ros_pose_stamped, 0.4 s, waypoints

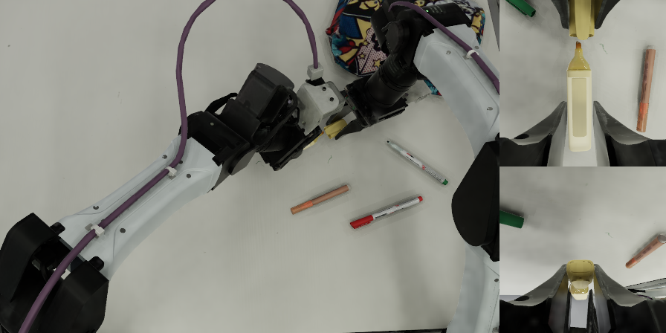R 406 -171 55, -15 26 -96, -90 -43 2, 23. L 369 -84 72, 23 -65 -72, -89 -43 10, 23. Camera 143 0 758, 27 -1 -96, -4 -100 -1
right_pose: {position: {x: 0.4056, y: -0.1713, z: 0.0548}, orientation: {x: -0.835, y: 0.529, z: 0.131, w: 0.070}}
right_gripper: {position: 0.0231}
left_pose: {position: {x: 0.3685, y: -0.0836, z: 0.0724}, orientation: {x: 0.796, y: -0.476, z: 0.289, w: 0.237}}
left_gripper: {position: 0.0229}

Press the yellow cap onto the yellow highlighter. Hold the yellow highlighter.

right_pose: {position: {x: 0.4059, y: -0.1704, z: 0.0602}, orientation: {x: -0.835, y: 0.529, z: 0.126, w: 0.076}}
right_gripper: {position: 0.0000}
left_pose: {position: {x: 0.3685, y: -0.0836, z: 0.0724}, orientation: {x: 0.797, y: -0.474, z: 0.292, w: 0.234}}
left_gripper: {position: 0.0000}
